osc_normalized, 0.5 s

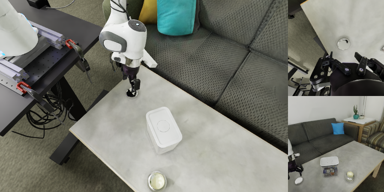R 349 195 75, -9 -15 -99, 86 -51 0, 88. Camera 665 -222 814, -25 46 -85, 88 48 0

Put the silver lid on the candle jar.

[0.071, 0.013, -0.224, 0.000, 0.000, 0.000, -1.00]
